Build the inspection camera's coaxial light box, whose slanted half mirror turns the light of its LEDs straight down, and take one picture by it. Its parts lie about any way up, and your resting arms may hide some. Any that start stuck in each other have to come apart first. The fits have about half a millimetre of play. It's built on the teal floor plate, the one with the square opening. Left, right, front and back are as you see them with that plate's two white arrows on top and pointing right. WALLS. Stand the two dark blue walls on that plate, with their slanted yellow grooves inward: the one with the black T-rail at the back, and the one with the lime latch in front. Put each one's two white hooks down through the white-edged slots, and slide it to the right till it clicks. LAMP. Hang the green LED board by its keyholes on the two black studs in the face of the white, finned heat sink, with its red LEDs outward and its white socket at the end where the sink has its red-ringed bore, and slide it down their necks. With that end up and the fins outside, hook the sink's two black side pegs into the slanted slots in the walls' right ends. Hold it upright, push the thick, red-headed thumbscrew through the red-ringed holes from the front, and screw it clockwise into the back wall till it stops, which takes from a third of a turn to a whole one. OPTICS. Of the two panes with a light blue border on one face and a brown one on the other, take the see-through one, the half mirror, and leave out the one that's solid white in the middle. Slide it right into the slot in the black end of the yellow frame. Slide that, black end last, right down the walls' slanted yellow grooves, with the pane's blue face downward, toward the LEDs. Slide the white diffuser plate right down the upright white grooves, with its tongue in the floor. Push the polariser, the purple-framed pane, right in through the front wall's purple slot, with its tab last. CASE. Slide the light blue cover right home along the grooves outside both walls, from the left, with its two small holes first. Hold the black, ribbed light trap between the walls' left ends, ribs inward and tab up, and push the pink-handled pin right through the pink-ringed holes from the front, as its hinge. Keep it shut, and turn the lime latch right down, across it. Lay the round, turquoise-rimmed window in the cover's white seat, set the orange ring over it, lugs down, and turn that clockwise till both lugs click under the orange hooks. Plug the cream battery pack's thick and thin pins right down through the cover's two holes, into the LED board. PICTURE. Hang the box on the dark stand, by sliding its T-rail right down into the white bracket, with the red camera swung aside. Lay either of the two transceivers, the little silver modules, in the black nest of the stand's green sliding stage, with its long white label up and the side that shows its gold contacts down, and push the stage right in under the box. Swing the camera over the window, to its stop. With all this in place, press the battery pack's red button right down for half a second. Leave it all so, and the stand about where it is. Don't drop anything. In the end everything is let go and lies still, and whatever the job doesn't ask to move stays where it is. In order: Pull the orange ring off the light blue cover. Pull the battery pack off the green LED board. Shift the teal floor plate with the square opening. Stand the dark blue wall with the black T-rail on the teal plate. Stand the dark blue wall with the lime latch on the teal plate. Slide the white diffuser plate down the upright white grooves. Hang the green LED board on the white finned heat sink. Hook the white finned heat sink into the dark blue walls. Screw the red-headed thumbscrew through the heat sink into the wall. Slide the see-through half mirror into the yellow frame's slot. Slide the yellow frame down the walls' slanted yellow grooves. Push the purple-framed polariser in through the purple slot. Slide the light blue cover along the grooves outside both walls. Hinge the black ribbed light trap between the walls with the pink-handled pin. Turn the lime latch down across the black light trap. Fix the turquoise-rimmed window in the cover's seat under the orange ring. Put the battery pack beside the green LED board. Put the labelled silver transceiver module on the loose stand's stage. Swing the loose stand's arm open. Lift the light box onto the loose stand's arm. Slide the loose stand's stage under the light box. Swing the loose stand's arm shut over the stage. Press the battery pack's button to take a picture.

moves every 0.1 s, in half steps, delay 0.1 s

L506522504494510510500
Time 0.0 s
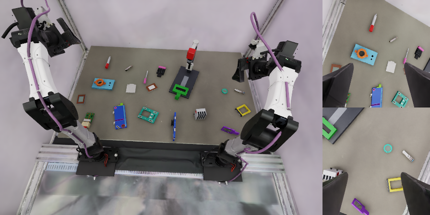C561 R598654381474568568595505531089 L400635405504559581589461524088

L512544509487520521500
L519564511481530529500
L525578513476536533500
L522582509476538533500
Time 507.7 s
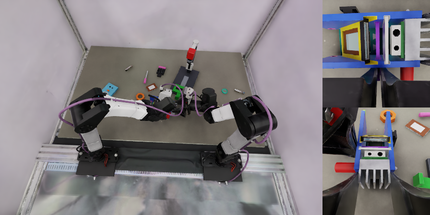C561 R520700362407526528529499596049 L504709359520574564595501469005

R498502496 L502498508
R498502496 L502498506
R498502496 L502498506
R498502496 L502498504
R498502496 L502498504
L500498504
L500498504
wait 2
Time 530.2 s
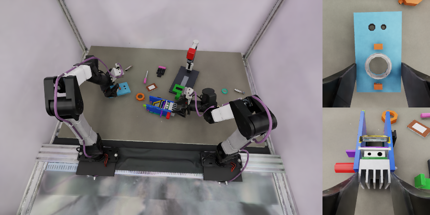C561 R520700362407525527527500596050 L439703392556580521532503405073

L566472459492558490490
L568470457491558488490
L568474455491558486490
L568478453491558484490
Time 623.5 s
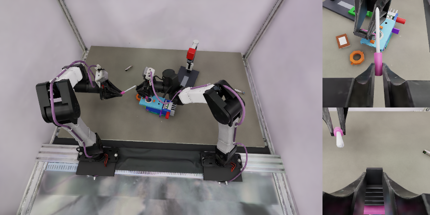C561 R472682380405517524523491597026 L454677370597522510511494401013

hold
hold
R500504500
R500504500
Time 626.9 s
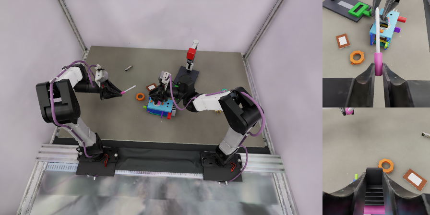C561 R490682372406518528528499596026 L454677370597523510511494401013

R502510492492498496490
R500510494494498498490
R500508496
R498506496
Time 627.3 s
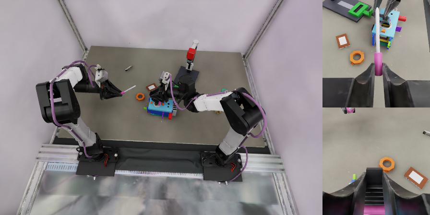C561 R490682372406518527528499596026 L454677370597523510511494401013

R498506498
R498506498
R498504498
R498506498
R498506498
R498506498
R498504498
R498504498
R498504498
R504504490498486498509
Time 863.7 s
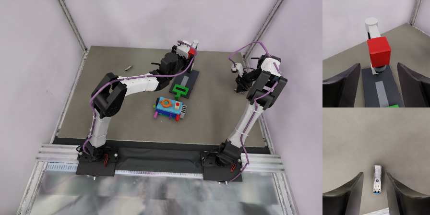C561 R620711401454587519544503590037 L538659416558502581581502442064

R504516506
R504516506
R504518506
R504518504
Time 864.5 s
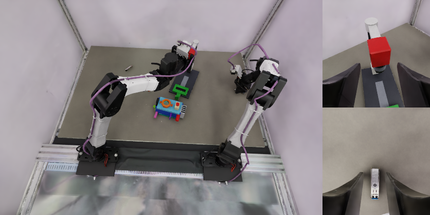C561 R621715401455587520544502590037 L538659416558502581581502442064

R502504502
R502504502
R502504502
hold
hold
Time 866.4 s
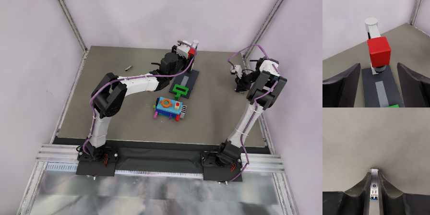C561 R621715402455587520545502589012 L538659416558502581581502442064

L534504542
L538514544
L526522537494502502500
L513520531494502502500
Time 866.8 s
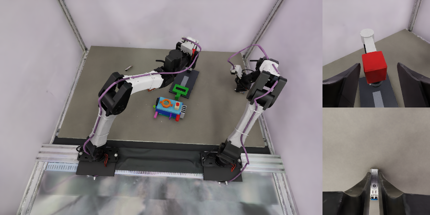C561 R621715402455587520545502589012 L546657421559499580580502441064

L505516526494500502500
L505508526
L497506522
L489510519
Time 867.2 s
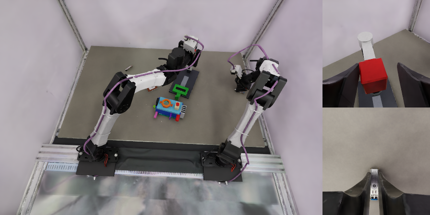C561 R621715402455587520545502589012 L548658424559499580580502441064

L479516517
L475514519
L473514519496504502500
L471514517496506502500
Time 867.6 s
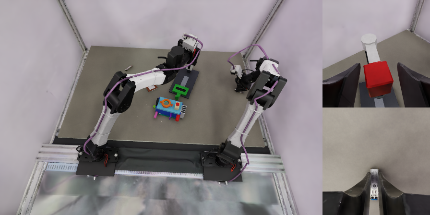C561 R621715402455587520545502589012 L546658427559500581581502441064

L471514517496510502500
L469514515496512502500
L474510509496510500500
L471510511496506500500
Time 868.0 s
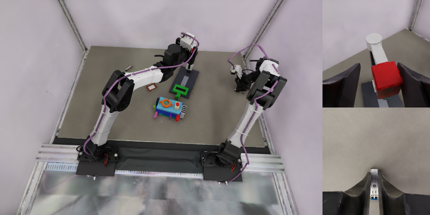C561 R621715402455587520545502589012 L544659428564501576576502436064

L467504514496504500500
L465502518496504500500
L461500520496504500500
L457500524496504500500
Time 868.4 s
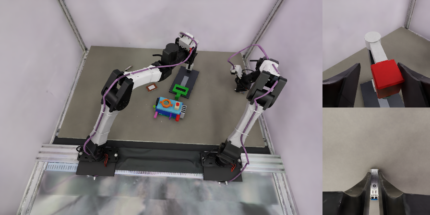C561 R621715402455587520545502589012 L544660429569501573573502431064

L457502524
L459500524
L459500522496494500500
L463500520496492500500
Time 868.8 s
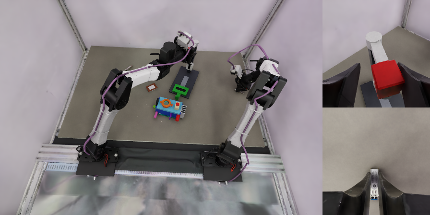C561 R621715402455587520545502589012 L543660429571501570570502428064

L463500520496492500500
L463500520496490500500
L467500518498492500500
L473498511498492500500
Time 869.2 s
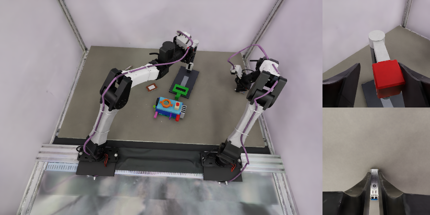C561 R621715402455587520545502589012 L541661431570502571571501430064

L486490503
L498482494
L502482494
L502482494
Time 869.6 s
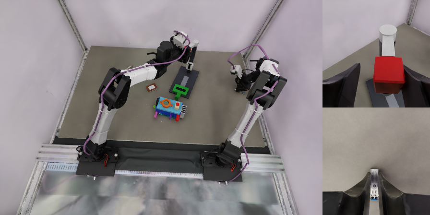C561 R621715402455587520545502589012 L538662433569504573573501431064

L504482494
L506482494
L506484496
L506484496
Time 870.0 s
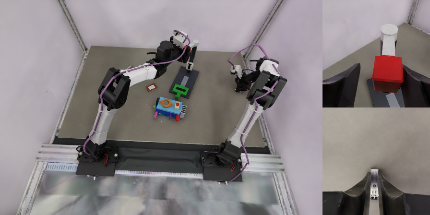C561 R621715402455587521545502589012 L538662433568505573573501432064

L508484496
L506484496
L506486496
L506488496
L508492496
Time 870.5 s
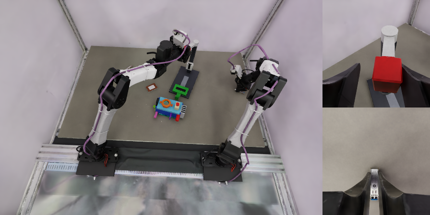C561 R621715402455587521545502589012 L538661433568504574574501432064

L508496498
L506500498
L504502500
L504504500
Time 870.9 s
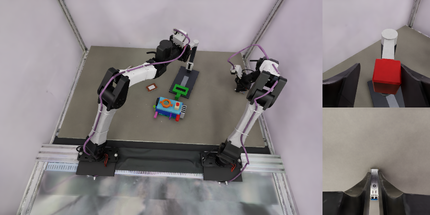C561 R621715402455587521545502589012 L538659433568502574574501432064

L504506498
L504508498
L504508498
L502508500
L502508500
L502508500
L496502504500504500500
L492498506500506500500
L491498512500508500500
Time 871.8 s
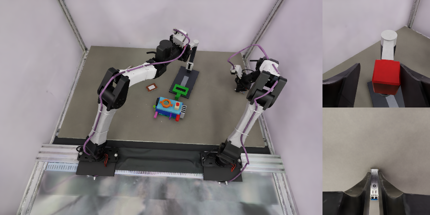C561 R621715402455587521545502589012 L538659432569502573573501431064

L487498517500510500500
L483498525500510500500
L483502527500510500500
L485508529498510500500
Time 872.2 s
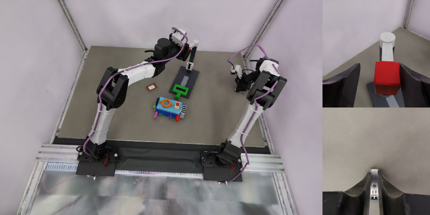C561 R621715402455587521545502589012 L538657433574500568568501426064

L484516533496508502500
L484526539494506502500
L484536543494506504500
L482546547492504504500
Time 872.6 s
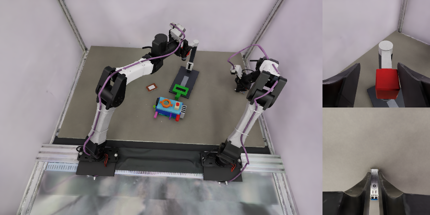C561 R621715402455587521545502589012 L538652434578497562562501422064

L480550551492504506500
L480556551490504506500
L490566543488508509500
L502574534484510511500
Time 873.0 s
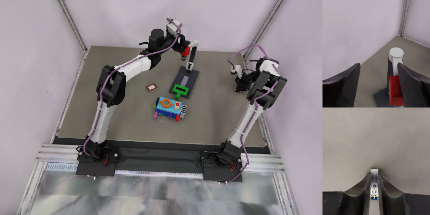C561 R621715402455587521545502589012 L534649440579493561562503421064

L507576530484512511500
L507576530484512511500
L503576530484512511500
L499576528484508509500
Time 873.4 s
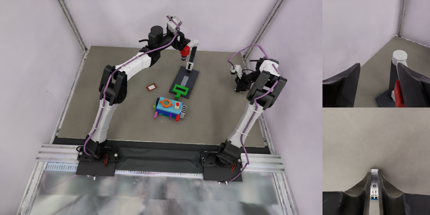C561 R621715402455587521545502589012 L536649443582494556557503418064

L499576528484508509500
L501576528484508509500
L503572526484506509500
L501574522482504509500
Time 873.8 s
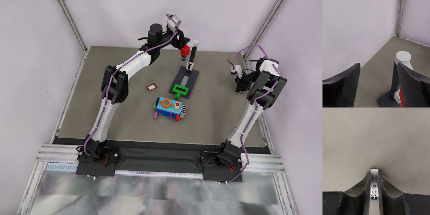C561 R621715402455587521545502589012 L537649445585493553553504415064

L497576516482502511500
L497574514482500509500
L495572516484500509500
L495572518484498509500
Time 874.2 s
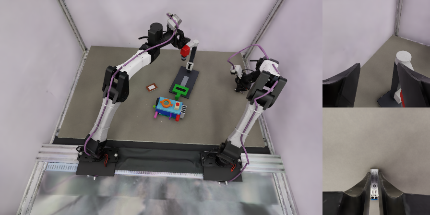C561 R621715402455587521545502589012 L537650445585495552552503415064

L495566516486498507500
L497562512486498507500
L496560510488498509500
L496558510488498509500
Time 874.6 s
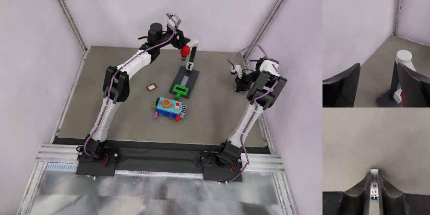C561 R621715402455587521545502589012 L537651446586495551551501414064

L496558510490498508500
L496556510490498508500
L496556508490498508500
L496556508490498510500
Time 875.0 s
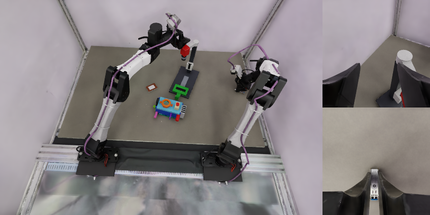C561 R621715402455587521545502589012 L537651446586494551551501414064

L498556508490498510500
L498554508490498510500
L498556508490498510500
L498556506490498510500
L498556504490498510500
L498556504490498510500
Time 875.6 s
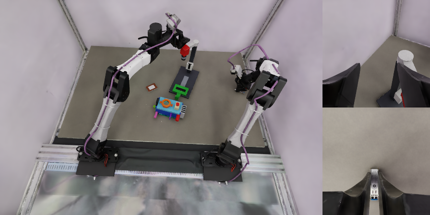C561 R621715402455587521545502589012 L537651446586494551551501414064

L498556504490498510500
L500500500500500500500
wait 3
L500484500
L500466500
L498450498
L496434492
L499432484504496498500
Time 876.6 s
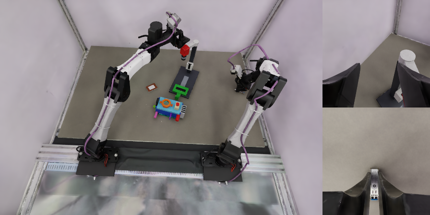C561 R621715402455587521545502589012 L537652447586499551551499414064

L503428480506492496500
L505426472510490496500
L506428466508486496500
L506428460508486496500
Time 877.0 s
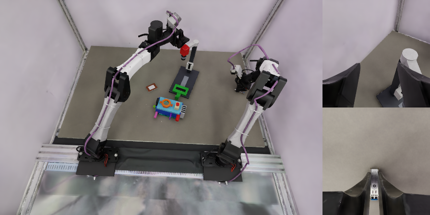C561 R621715402455587521545502589012 L535652448583501555555498417064

L510426451510488496500
L516426447510490496500
L521426441510492496500
L525426439510494496500
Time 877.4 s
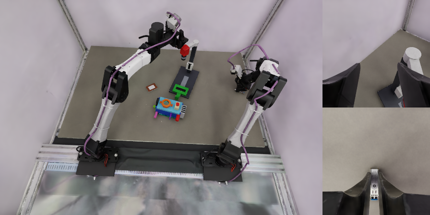C561 R621715402455587521545502589012 L533652447577503563563498423064

L529426435510496496500
L531426432510496496500
L531426430510496498500
L531426430510498496500
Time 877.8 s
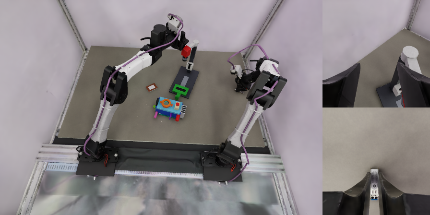C561 R621715402455587521545502589012 L534652443572505569569498428064

L531426432510498496500
L529426437510500496500
L527426439510500496500
L527426437510502496500
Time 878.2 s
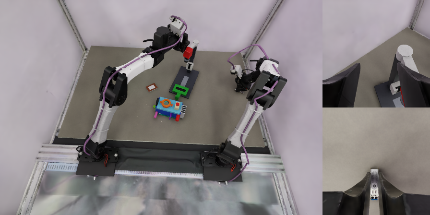C561 R621715402455587521545502589012 L535652441569506573573499431064

L527426435508502494500
L527426439508506494500
L527426443510508494500
L528426447510510494500
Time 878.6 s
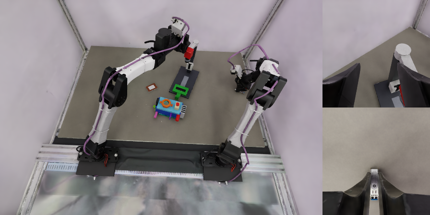C561 R621715402455587521545502589012 L535652440566507575575500434064

L526428447510510494500
L526428447510510494500
L526426447510510492500
L524428453510510492500
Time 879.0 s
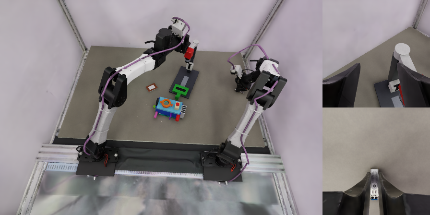C561 R621715402455587521545502589012 L535652438566508575575500434064

L520430461510510492500
L513432475510508490500
L496434494511502487500
L479440515511496487500
